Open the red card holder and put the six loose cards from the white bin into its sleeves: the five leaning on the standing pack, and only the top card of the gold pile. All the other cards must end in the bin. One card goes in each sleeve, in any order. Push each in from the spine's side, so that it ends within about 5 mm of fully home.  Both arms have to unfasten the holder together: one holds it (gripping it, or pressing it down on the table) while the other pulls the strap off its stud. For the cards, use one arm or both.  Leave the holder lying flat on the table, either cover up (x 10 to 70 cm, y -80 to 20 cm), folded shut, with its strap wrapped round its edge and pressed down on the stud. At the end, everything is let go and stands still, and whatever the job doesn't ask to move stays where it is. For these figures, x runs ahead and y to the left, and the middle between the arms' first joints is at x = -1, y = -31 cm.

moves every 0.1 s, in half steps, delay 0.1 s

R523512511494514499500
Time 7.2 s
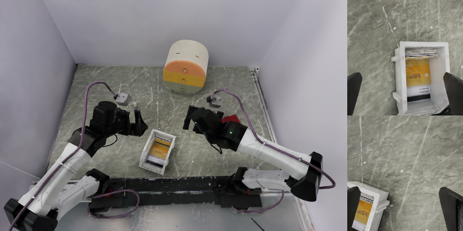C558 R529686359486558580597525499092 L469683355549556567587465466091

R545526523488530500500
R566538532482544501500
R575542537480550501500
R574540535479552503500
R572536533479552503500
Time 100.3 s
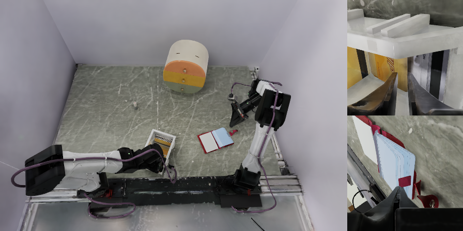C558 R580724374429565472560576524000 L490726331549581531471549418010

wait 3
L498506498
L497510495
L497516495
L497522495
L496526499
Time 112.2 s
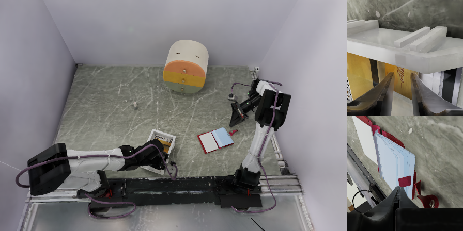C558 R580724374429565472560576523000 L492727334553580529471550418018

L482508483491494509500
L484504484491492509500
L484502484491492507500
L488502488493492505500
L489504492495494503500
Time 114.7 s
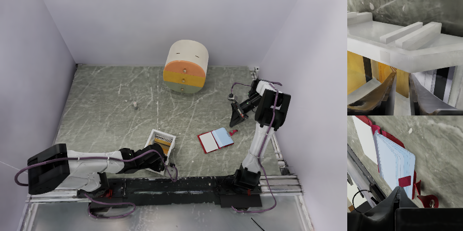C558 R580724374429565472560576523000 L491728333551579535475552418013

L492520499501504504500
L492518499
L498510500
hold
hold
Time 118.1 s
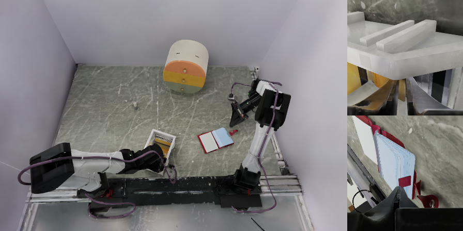C558 R580724374429565472560576523000 L490731333550580534472552420006

L504480503500500500495
L507476505502500498495
L509474505
L511474508
L513476508503498496508
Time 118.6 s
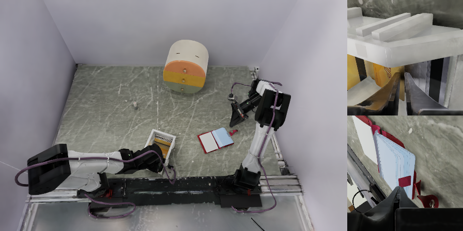C558 R580724374429565472560576523000 L488730333549581533471551419004

L515476508
L517478509
L517478509503498494500
L517478509503498494500
L517478509503498494500
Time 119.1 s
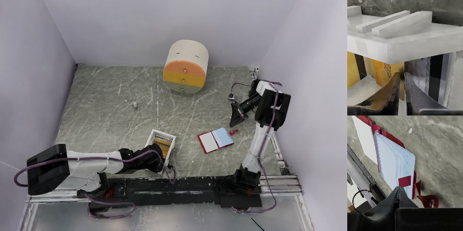C558 R580724374429565472560576523000 L488729333548581533470551419004

L517480509503498492500
L513486508503498494500
L509492505
L507494505
L505494505
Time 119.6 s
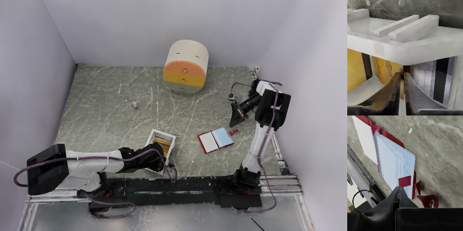C558 R580724374429565472560576523000 L490728333549580534471551419003

L506496503
L504496503
L504496503
L504496503
L504498501
hold
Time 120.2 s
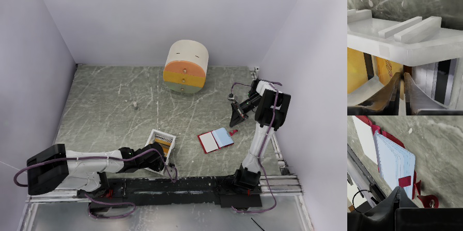C558 R580724374429565472560576523000 L490727334550580534472552419003

hold
hold
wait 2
L501492504
L501482508
L504472517
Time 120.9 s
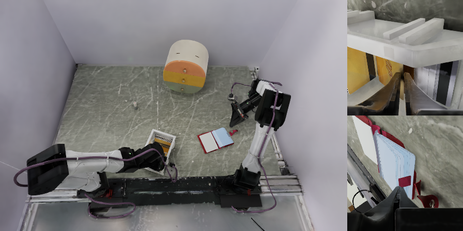C558 R580724374429565472560576523000 L491726334551579535473553420003

L499470520
L499472524
L499478522497506506500
L494492511497508508500
L490506499495508509500
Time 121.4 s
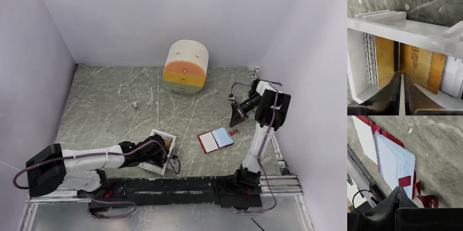C558 R580724374429565472560576523000 L494718341552576538478556420002

L488518488494510511500
L500500500500500500500
L500500500
hold
hold
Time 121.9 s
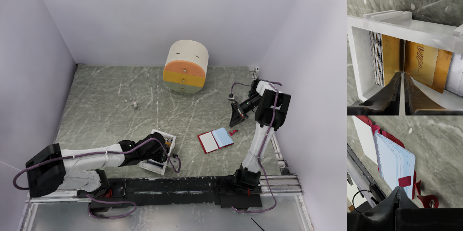C558 R580724374429565472560576523000 L494718341552576538477556420002

hold
hold
L495504507500496514514
L492504515498492526500
L491506523499486536500
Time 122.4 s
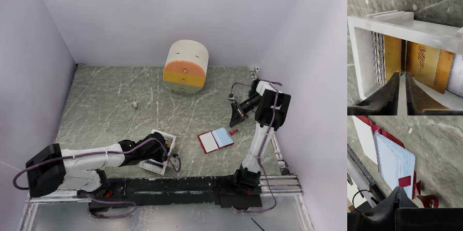C558 R580724374429565472560576523000 L494717342550577540477556420015

L482512524498484544493
L471520516498486544493
L466522511496488542495
L467520507497490536500
L473518506496492526500
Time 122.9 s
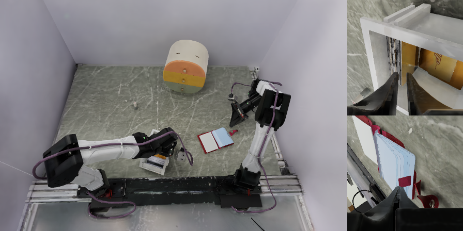C558 R580724374429565472560576523000 L495717348533584544474552419008

L477518507497496520500
L481520507496498516500
L485516506496500512500
L485514504496500512500
L486510502499500510500
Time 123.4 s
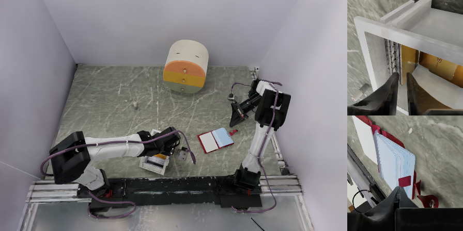C558 R580724374429565472560576523000 L494718349528585544473551418008

L486508500499500510500
L486510500499502510500
L488510500497502510500
L488510500497502510500
L490508501497500508500
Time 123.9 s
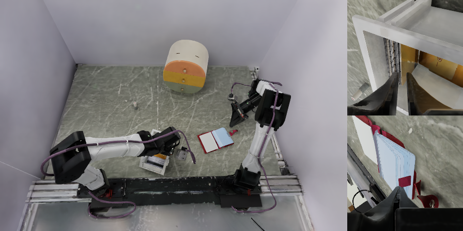C558 R580724374429565472560576523000 L493719349527586544473550418008

L492504499
L496500499
hold
hold
hold
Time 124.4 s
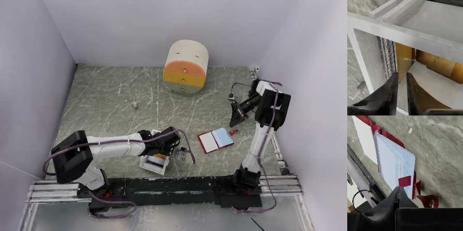C558 R580724374429565472560576523000 L492720349524587542471548417008

hold
L502500502
L503500507
L503502507
L503504505
L504508501
L506510499
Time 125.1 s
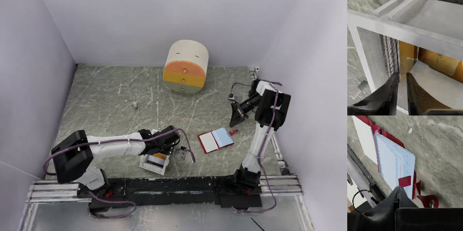C558 R580724374429565472560576523000 L492720350524587543471548417008

L504508499
L506508501
L506506501
L506506501
L506504501
L506504501
L504504499
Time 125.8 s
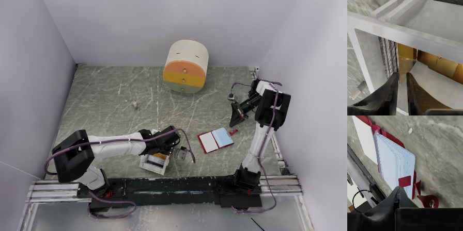C558 R580724374429565472560576523000 L492720350524587543471548417008

L502506498
L500506498
L497506495
L495508495
L495506495
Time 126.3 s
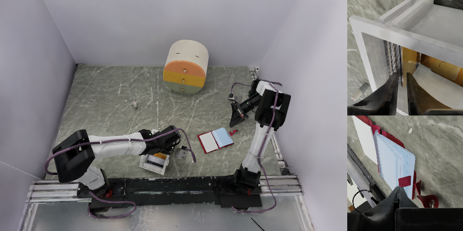C558 R580724374429565472560576523000 L493720350525587543472549418008

L495506495
L496504497
hold
hold
hold
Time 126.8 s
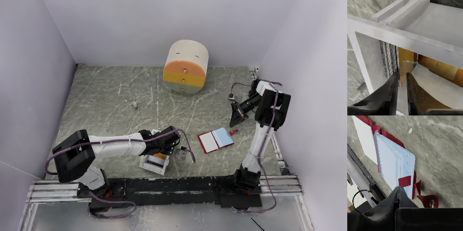C558 R580724374429565472560576523000 L492721350524587543472549417008

hold
L500502498
L500504498
L498506498
L500508498
L499510494
L497510490
L494510485
L490510482
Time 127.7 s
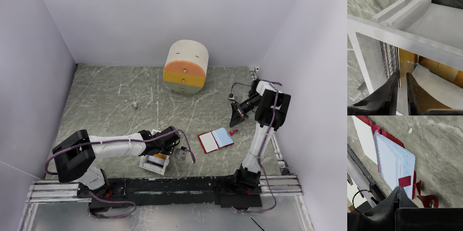C558 R580724374429565472560576523000 L492721350525586544472550418008

L491510480
L489510476
L489510478494500501500
L489510478494500501500
L491510480492500501500
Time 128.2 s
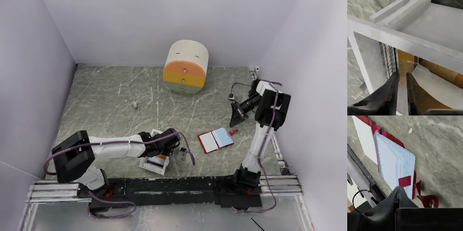C558 R580724374429565472560576523000 L492721350525585546472552419008

L491510480492500503500
L491510480492500503500
L491510480492500503500
L491510480492500503500
L490510482492500503500
L497498495
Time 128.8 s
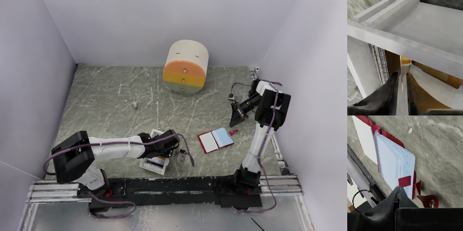C558 R580724374429565472560576523000 L491723347524587543470548418008

L507488507
L508484511507498495500
L510484512507498495500
L510484512507500495500
L510484512507500495500
L510484512507500495500
L511486510505500495500
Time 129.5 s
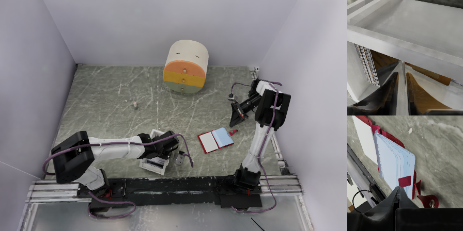C558 R580724374429565472560576523000 L490724346523588541470546417008

L509490509505500497500
L509492507
L507494505
L504498503
hold
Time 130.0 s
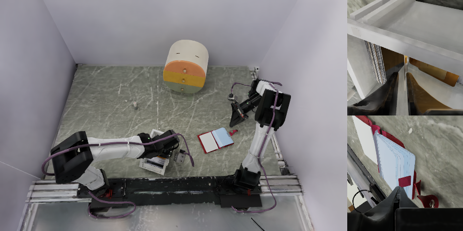C558 R580724374429565472560576523000 L491722347525587543472549417008

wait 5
L497506493
L495508489
L494510487500500500491
L492510487500500500491
L490512488
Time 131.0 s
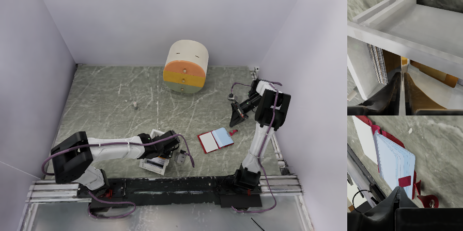C558 R580724374429565472560576523000 L492722347525586543471550418001

L489512490
L489512492
L489512492
L486490484
L483470477
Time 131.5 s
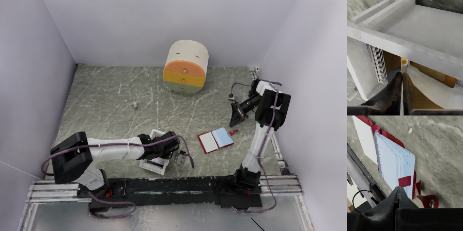C558 R580724374429565472560576523000 L492722346526586544471550418001

L480424471
L478388471495498503500
L495374479497502504499
L504382486499506504500
L529432494501518504500
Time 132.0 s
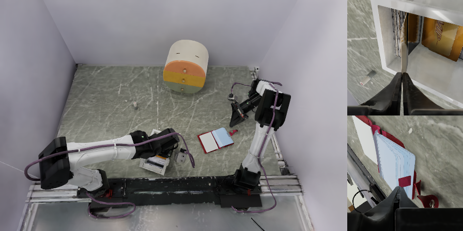C558 R580724374429565472560576523000 L493702344531584546472554420001

L550472501503528505500
L556496506503532505500
L575504513506536503500
L596496518509540495500
L598488520509540491500
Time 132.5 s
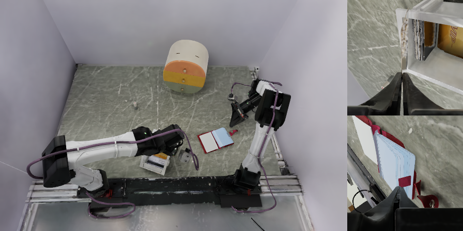C558 R580724374429565472560576523000 L501699345536583544461556427001

L606484521510542487500
L610484522512544488500
L604484521510542487500
L608486522512544488500
L610484522512544486500
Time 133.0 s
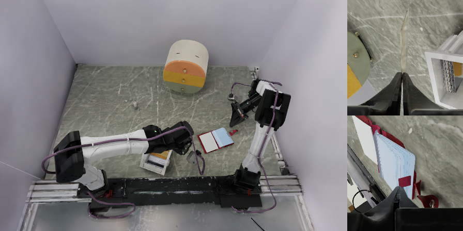C558 R580724374429565472560576523000 L518698348549578539449562441001

L603484525512540486500
L605484527512540486500
L607482528512542486500
L600482524510540485500
L603486525512544486500
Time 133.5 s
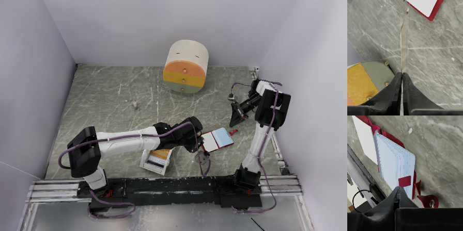C558 R580724374429565472560576523000 L534697351562572532442569457001

L603492525512546484500
L592494521510542485500
L580520518513532478500
L569542514517526468500
L553542510514518470500
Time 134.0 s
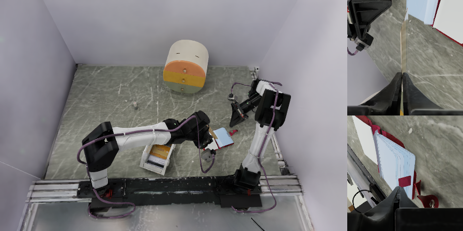C558 R580724374429565472560576523000 L547698355572565524441575472001

L539564510512514471500
L533556511512510469500
L529548512513508467500
L525542512512506471500
L522522513510506475500
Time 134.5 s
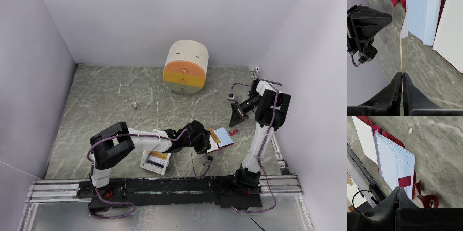C558 R580724374429565472560576523000 L551712355581553525451585480001

L521512511509506481500
L517512510506506487500
L511522508503504492500
L505536505
L502542502
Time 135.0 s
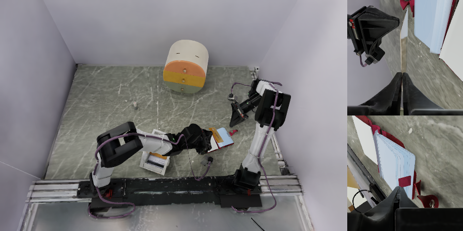C558 R580724374429565472560576523000 L554712356585545526458589483001

L502540502
L502540502
L502534502
L500530502
L500526502
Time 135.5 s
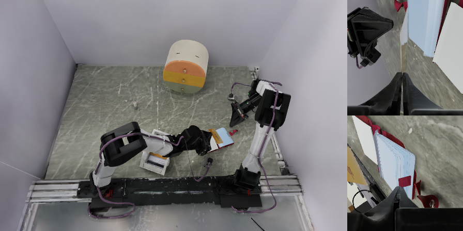C558 R580724374429565472560576523000 L555715356586545526459589483001

L500524502
L498524502
L498526502
L498524502
L498516502
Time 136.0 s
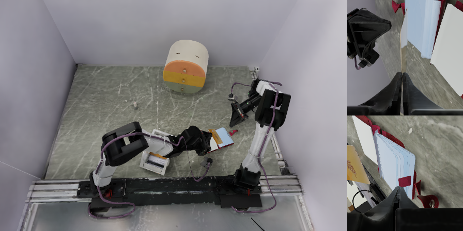C558 R580724374429565472560576523000 L554718356585545526458589483000

hold
L502496498
L502496498
hold
hold
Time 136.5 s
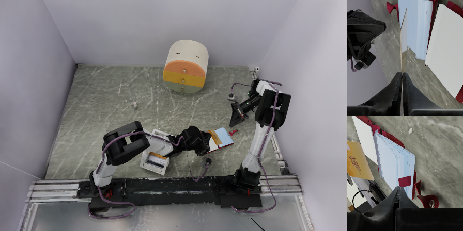C558 R580724374429565472560576523000 L554719356586545525458589483000

R487496490500502502514 L498504500498506500500
R476494482499502504514 L498508502498510498500
R476494482499502504513 L498508502498510498500
R475488492505504505515 L496512501498510500500
R473484502510504503514 L498514498496510499500
R472482500510504503510 L499514496496510499500
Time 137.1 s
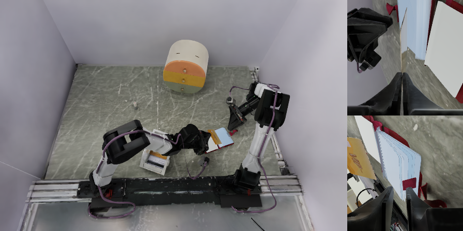C558 R577725370428562469559578519026 L554719357587544520458589485000

R475484503510504503500 L498514498496508499500
R483492506510504503500 L498512498498506502500
R489500508510504503500 L500508498
R493506509508504503500 L501506496
R493508509508504501500 L500506498
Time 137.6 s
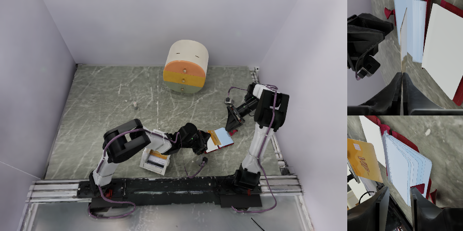C558 R575725369427562470558579520026 L554720357588544516458590485000

R493506509508504501500 L500506500
R493502507506504503500 L498506500
R493498509506502503500 L500506500
R493496509506502503500
R495496507506502503500
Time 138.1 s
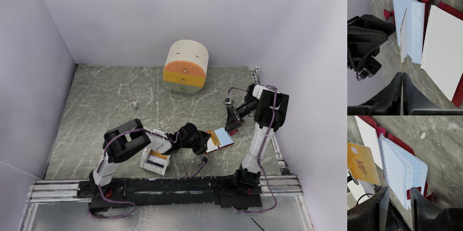C558 R575726369427562471559578520026 L554721356588544516458589485000

R495496507506502503500
R495496507
R495496505
R497496504
R498496502
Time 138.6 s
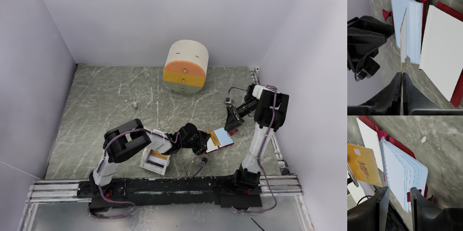C558 R574726370426561473558579520026 L554721356588545516457589485000

hold
hold
hold
L502496502
L502496502
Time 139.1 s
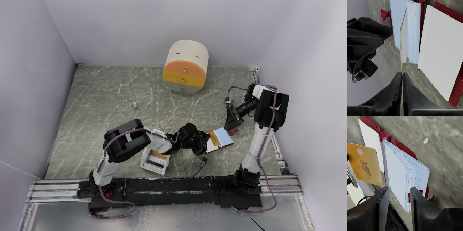C558 R574726370426562473558579521026 L553722356588545516457589485000

L502496502
L502496500
L502500502
L501504504
L501510504
L503512505
L504506503
L506500501
hold
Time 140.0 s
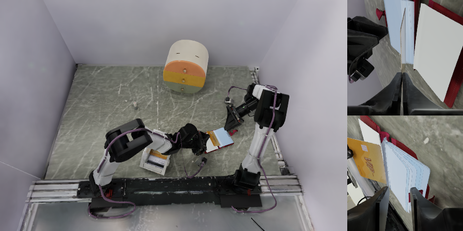C558 R574726370426562473558579521026 L553723357587546516456589485000

hold
L506502501
L508504501
L512502502
L514502502
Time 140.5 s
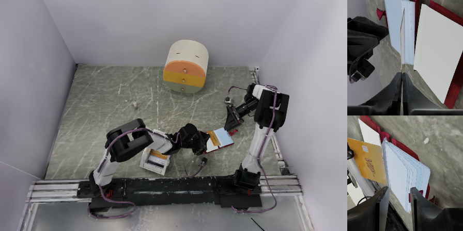C558 R574726370426562473558579521026 L554724357588545516457589485000

L518500505
L518500503
L518498503
L518498503
L514500500
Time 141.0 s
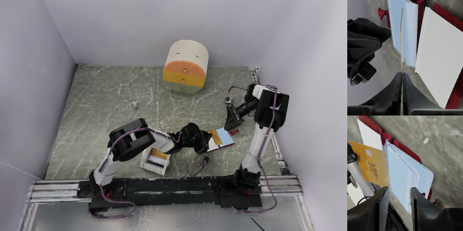C558 R574726370426562473558579521027 L557724359588545516457589485000

L508500497
L505500495
L503500494
L503500494
L503500494
L503500496
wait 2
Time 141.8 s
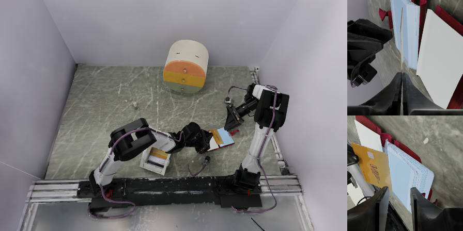C558 R574726370426562473558579522027 L558724359588545516457589485000

L506494501
L510488503
L515486506
L521484507
L518486505
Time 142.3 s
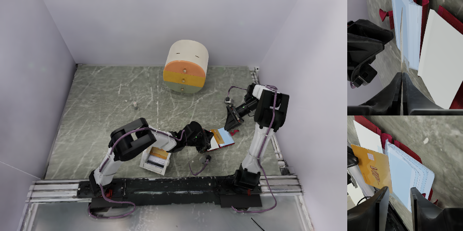C558 R574726370426562473558579522027 L559723360587546516456589485000

L518488505
L518490503
L518490505
L520492505
L520490505
